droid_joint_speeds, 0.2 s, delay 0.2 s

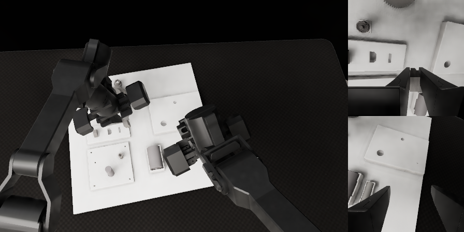R joints 28 99 69 -23 11 -3, 406 -70 118, 61 12 -79, 40 -90 17, 50. L joints -10 135 122 -69 15 -30, 473 122 75, 8 -28 -96, 32 -90 29, 9. Camera 146 0 778, 43 -1 -90, -1 -100 1

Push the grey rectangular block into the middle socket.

[-0.47, 0.27, 0.58, -0.92, -0.27, 0.05, 0.42, 0.11, 0.21, 0.23, -0.22, -0.12, 0.33, 1.00]
